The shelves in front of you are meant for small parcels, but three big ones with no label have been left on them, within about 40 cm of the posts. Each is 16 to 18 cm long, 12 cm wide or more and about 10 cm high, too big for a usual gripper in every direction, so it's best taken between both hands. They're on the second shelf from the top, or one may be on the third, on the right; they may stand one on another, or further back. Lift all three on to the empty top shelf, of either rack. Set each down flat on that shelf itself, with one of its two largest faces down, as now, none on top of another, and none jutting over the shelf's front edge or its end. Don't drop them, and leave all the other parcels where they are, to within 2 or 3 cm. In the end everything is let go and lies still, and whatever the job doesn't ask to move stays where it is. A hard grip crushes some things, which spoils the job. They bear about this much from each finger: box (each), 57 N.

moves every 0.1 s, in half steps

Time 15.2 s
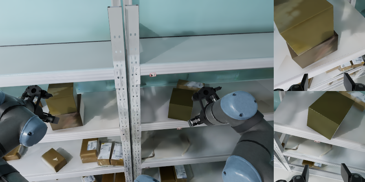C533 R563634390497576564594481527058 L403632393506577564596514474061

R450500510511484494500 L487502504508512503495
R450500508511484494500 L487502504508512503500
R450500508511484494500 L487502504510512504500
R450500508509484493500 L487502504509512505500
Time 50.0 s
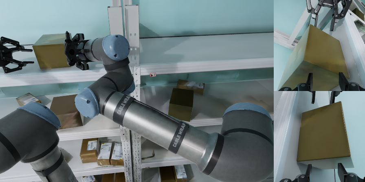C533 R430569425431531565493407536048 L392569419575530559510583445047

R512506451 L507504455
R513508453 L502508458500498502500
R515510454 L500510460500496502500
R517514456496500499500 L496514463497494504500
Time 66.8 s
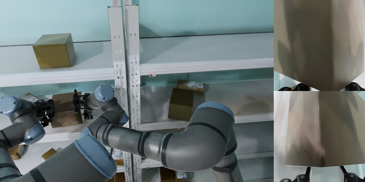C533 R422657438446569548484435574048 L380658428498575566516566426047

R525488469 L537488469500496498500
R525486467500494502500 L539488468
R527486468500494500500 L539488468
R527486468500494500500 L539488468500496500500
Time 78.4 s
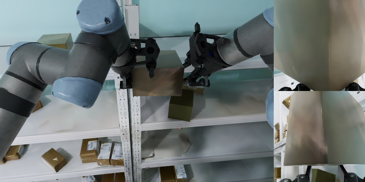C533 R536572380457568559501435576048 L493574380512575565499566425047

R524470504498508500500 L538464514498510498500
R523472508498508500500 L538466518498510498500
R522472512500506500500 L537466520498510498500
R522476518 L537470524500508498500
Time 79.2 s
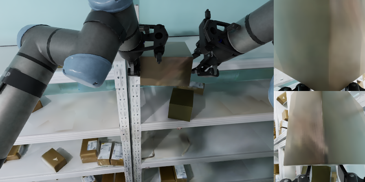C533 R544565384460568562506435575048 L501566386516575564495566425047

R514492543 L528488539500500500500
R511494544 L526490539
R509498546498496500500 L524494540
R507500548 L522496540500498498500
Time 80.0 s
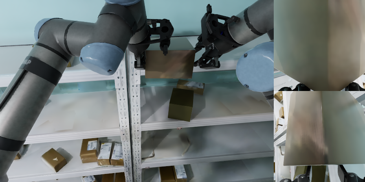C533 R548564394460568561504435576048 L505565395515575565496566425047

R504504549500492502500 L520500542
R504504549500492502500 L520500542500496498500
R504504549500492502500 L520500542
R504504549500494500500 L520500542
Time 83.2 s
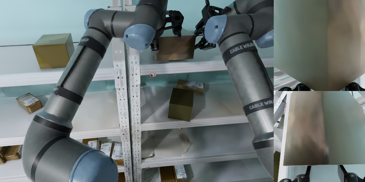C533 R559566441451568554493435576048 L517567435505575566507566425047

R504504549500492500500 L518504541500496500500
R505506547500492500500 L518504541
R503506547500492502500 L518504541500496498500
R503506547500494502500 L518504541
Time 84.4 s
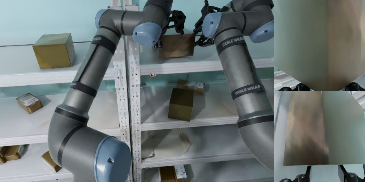C533 R563568454449569552490435576048 L520569447503575567511566426047

R496518514500496500500 L510516512
R495520509 L509518509
R493518507 L507518505
R493518503 L508516503
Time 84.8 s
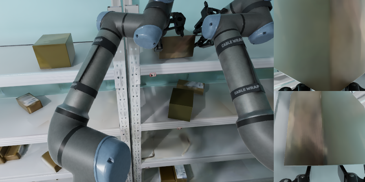C533 R563570456449569552490435575048 L520571448502574567511566426047

R492518501 L506516501
R492516501 L506514501
R496512499 L504510501
R498508500 L502506500
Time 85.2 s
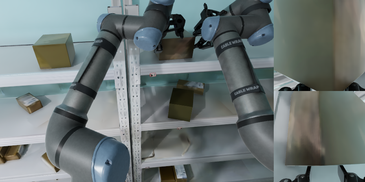C533 R563571456449569552489435575048 L520572449502574567511566426047

R500506500 L500504498
R500506500 L500504498
R502504500 L498502498
R504504501 L496502499
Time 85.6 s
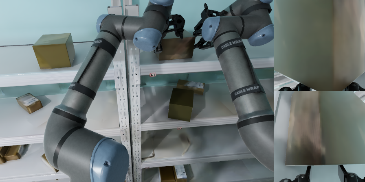C533 R563572456449568552489435575048 L520572448503574567511566426047

R506502503 L494500499
R506502503 L494498499
R508500503 L492496499
R508500503 L492496499
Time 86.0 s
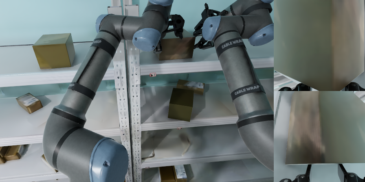C533 R563571456448568551489435575048 L520572448503575567511566426047

R510500504 L490494498
R510500504 L490496498
R510500504 L490496500
R510500504 L490496498
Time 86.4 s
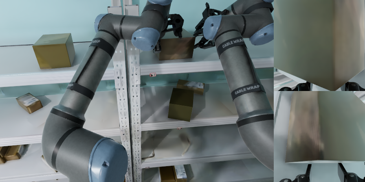C533 R564571456448568551489435575048 L519572448503574567511566426047

R508502503 L492496499
R506502503 L494498499
R503504505 L496498499
R503504505 L496500499
R501504504
R502504502
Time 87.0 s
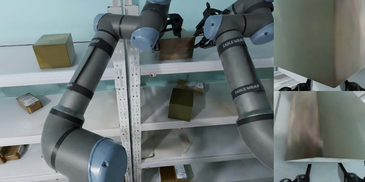C533 R565571456448568551489435575048 L518572448503575567511566426047

hold
hold
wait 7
R502498488 L502500488
R504498476 L504500476
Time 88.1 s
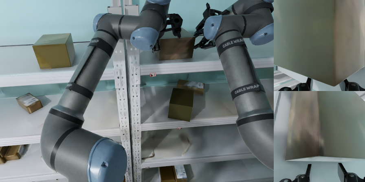C533 R565571456448569551489435576048 L518572448503575567511566426047

R506498464 L505500466
R507498457 L507498457
R507498453 L507500453
R508498451 L508500451
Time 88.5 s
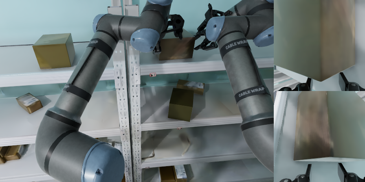C533 R566571451448569551489435576048 L519572443503575567511566426047

R508498451 L508500451
R508498451 L508500451
R508498451 L508500451
R508498451 L508500451
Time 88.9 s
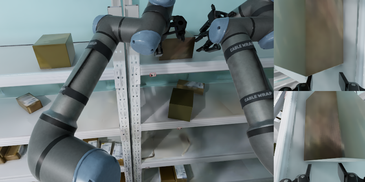C533 R567571446448569551489435576048 L520572437503575567511566426047

R508498451 L508500451
R508502451 L507502453
R510504451 L507506453
R509508453 L507510455
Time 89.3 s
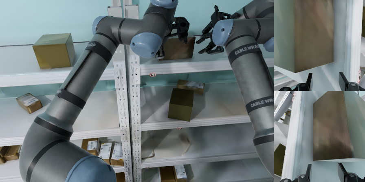C533 R567572440448569551489435576048 L521572432503575567511566426047

R509512453500504500500 L507514457502502500500
R511516457 L506520460504504501500
R510522459500506498500 L504526464506506499500
R512526461500508498500 L503532468506508499500
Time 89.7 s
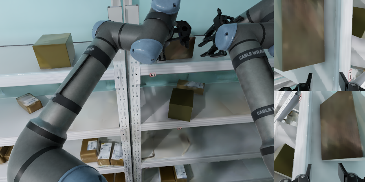C533 R569574435449569552490435576048 L521574427504574568510567426047

R514530464500508498500 L503536470506508499500
R511532465500510498500 L504538472507508497500
R511534465501508496500 L504540472509510497500
R511534465501510496500 L504540474509510497500
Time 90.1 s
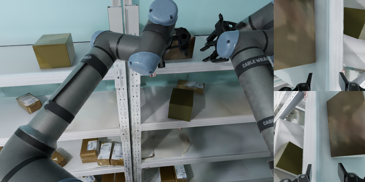C533 R570577430452569554492435576048 L521578424507571570508569428047

R511534467499508496500 L504540474509510497500
R511534467498508498500 L504540474508510499500
R511534467498508498500 L504540474508508499500
R511536467500510498500 L504540476508508499500
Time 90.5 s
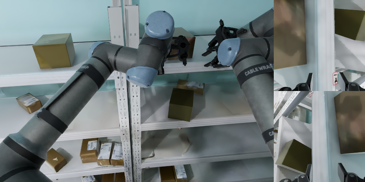C533 R572582426455570555494436577048 L522583421510569572506572430047

R511536469501510496500 L504542476507508497500
R511538469501510496500 L503542478507510497500
R511538471501510496500 L505542479507510497500
R509538471500508498500 L505544481509510497500
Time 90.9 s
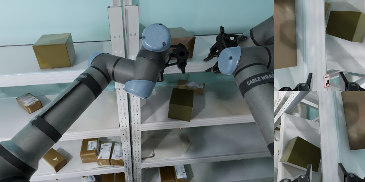C533 R573586423458571557496436577048 L522587418514567573504573432047

R508540473500508498500 L505544483508510499500
R508542475500510498500 L504544484508508499500
R508542477501510496500 L506544487508508499500
R507542479499510496500 L506546489509508497500
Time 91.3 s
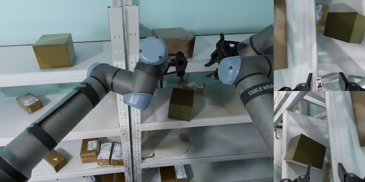C533 R574591420461571559498436577048 L523593416517564575502576435047

R505544481499510496500 L507546491509510497500
R505544483499510496500 L507548493509510497500
R504546484500510498500 L507546495506510499500
R504546486500510498500 L506546499506508499500
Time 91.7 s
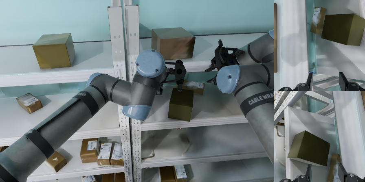C533 R575596418464572560500436577048 L524598415520561576501578437047

R504546488500510498500 L506546501506508499500
R504548490501510496500 L508548503506508499500
R502548490501510496500 L507548505507508497500
R501548494501508496500 L507548507507508497500
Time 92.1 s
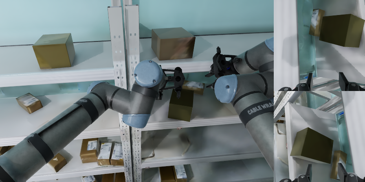C533 R575602416468572561503436577048 L525604416524559577499580440047

R501548496501508496500 L507548509507508497500
R500548498498508498500 L508546511508508499500
R500548498498510498500 L508546513508508499500
R498548500498510498500 L508546513506508499500
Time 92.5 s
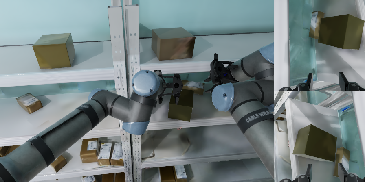C533 R576608416471573562505436577048 L526610417527556578498582442047

R498548500500510498500 L508548515506506499500
R498548502501510496500 L508548515506506499500
R497548504501508496500 L508548515506506499500
R497548504501508496500 L509548518506508499500
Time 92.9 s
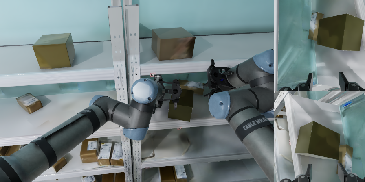C533 R575614416475573563507436577048 L527615419529554579496583445047

R497548504500508498500 L509548518506508499500
R497548504500508498500 L509548518506508499500
R497550504500510498500 L509548518506508499500
R497548504500510498500 L507548517506506499500
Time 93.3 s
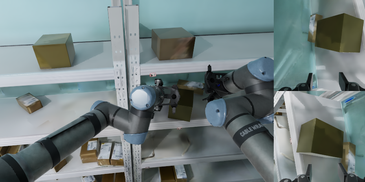C533 R575620417478573564509436576048 L528620421532551579495585447047

R497548504499510496500 L507548517506506499500
R497548504499508496500 L508550515507508497500
R497548504499508496500 L508550515507508497500
R497550504500508498500 L508550515507508497500
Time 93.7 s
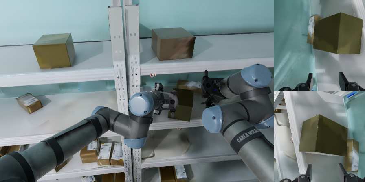C533 R575626417481574565511436576048 L529626423535549580495586450047

R497550504500508498500 L506550515506508499500
R497550504500510498500 L506550515506508499500
R497548504500510498500 L506550515506508499500
R498548502500510498500 L506548513506508499500
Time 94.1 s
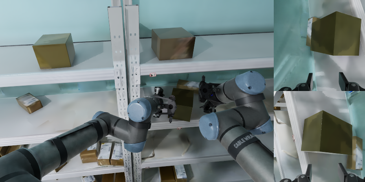C533 R575632418485574565513436576048 L530632424538546580493588453047

R498548502501508496500 L506548513506508499500
R498548502501508496500 L506550513506508499500
R497548504501508496500 L506550511506508499500
R497548504500508498500 L506550511506508499500
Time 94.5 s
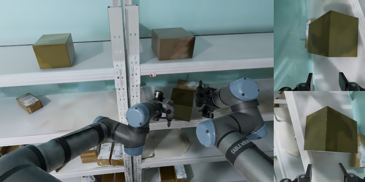C533 R575638418488574566515436575048 L530637426541544580492589455047

R497548504498508498500 L506550511507508497500
R497550504498508498500 L504550511507508497500
R495550503498508498500 L504552511507508497500
R495550503501508496500 L504550511508508499500
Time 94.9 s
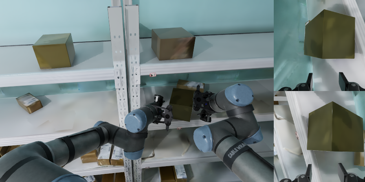C533 R574644418491575566517436575048 L531643427545541580492591458047

R496548501501508496500 L505550509508508499500
R498546502501508496500 L505548509508508499500
R498544502500508498500 L505546509506508499500
R498540502500508498500 L503542509506508499500
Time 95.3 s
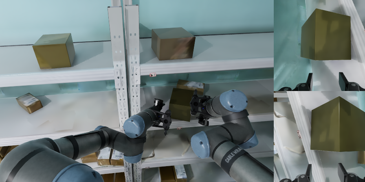C533 R574649418494574566518435574048 L532648428548538579491592462047

R498538502498508498500 L503538507504506499500
R498534502498506498500 L503534507504506499500
R498532502 L503532505504506499500
R498528502500504498500 L501530504504504499500
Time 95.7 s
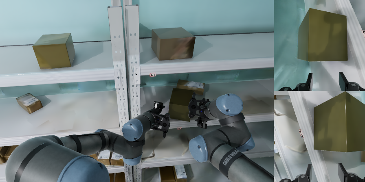C533 R574653419497575566520436574048 L532652429550536579491593464047

R498526502 L501528504
R498522502500504498500 L501524504502504498500
R498520502 L501522504
R500518502 L501520504
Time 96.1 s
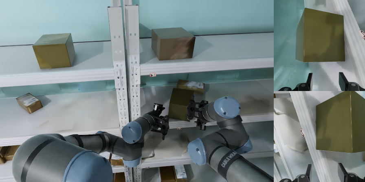C533 R574656419498575566521435573048 L533655429551534579491593465047

R500516502500504500500 L501518504502504500500
R500514502 L501518504
R498514502 L502516502
R498512502 L500514502
